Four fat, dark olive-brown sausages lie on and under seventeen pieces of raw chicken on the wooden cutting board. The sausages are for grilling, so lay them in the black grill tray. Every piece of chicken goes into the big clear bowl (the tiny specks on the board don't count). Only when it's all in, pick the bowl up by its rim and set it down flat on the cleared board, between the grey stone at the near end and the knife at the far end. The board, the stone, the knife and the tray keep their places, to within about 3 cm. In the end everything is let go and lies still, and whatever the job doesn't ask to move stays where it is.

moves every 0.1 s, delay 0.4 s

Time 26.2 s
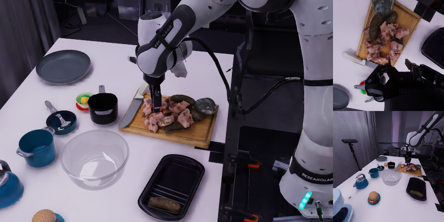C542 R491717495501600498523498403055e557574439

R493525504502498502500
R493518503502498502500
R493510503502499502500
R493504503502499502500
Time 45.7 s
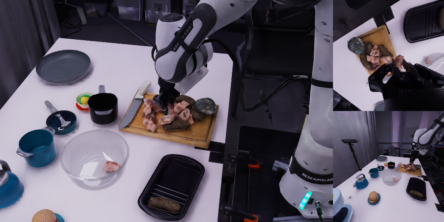C542 R499709481497600500442499418032e568564428

R488493489500497497490
R490494491500498497490
R492495492500499497490
R494496494500499497490
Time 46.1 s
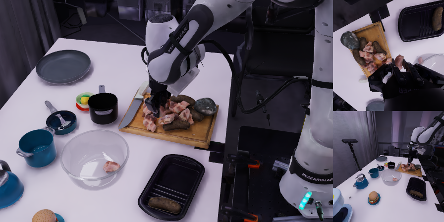C542 R493707477497600500447498415032e567564427

R495497494500499497490
R495497494501499497490
R495498494501499496490
R497498496500500496490
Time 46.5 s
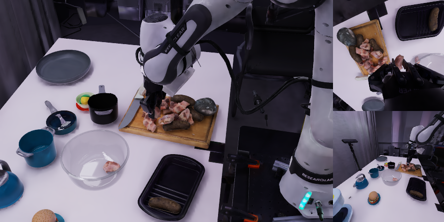C542 R490705475497600500449498414032e567564426

R499499497500501496490
R501499499500501497490
R502499499500501497490
R503499499500501497490
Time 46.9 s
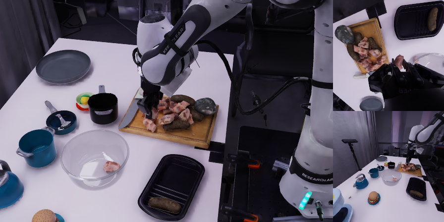C542 R488705473497600500451498413032e566564426

R502498499500501497490
R502498500
hold
hold
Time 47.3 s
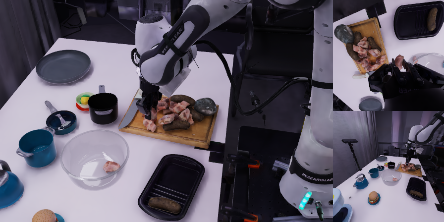C542 R488705473497600499452498412032e566565426

hold
hold
hold
hold
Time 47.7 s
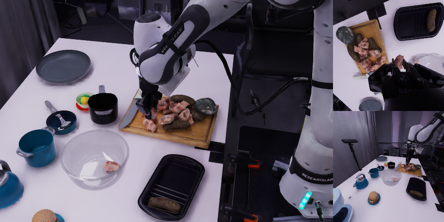C542 R488704473500600500451499413032e566565426

R487502494
R473503488
R469503486
R462505484
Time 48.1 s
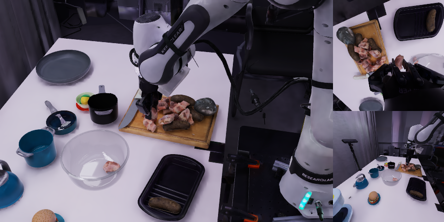C542 R488704473500600500451500413032e566565425

R459506483
R458507483
R455507482
R454507481
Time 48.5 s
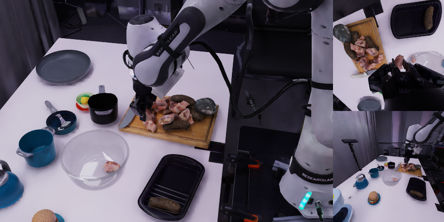C542 R481704469500600500451500413032e562566425

R455507482
R454507482
R453507482
R455507483
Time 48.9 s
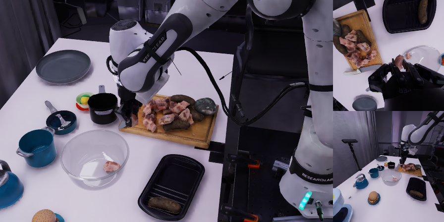C542 R469706464500600500451500413032e556570424

R455511483
R454515483
R456517484
R460526485
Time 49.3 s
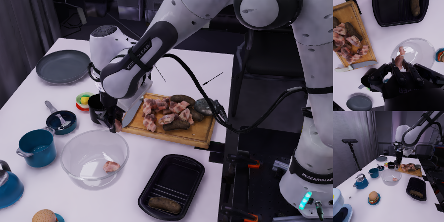C542 R457707458500600500451500413032e549575423

R463534487
R468537489
R475543493
R480546496
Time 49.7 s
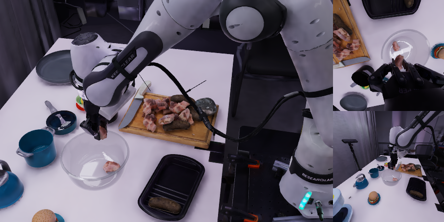C542 R446710453500600500451500413032e542582422

R484546498
R486548499
R488549500
R489540499500501503490
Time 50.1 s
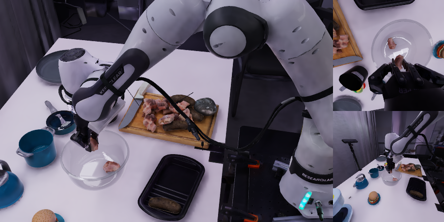C542 R440721450502600500451501413032e535590422

R489531499499501503490
R489518499499501503490
R489508499499500504490
R490502499499501504515
